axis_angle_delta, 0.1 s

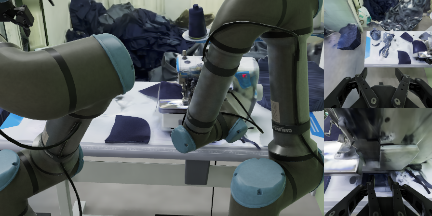R 483 -203 27, 57 0 -82, -1 -100 0, 45. L 375 367 410, 48 -2 -88, -1 -100 1, 87. Camera -727 -128 801, 87 5 -49, 6 -100 0

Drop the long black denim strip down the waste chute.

right position: -1.7 -2.1 1.9; rotation: -0.13 0.71 0.70 1.9; gripper: 3.9
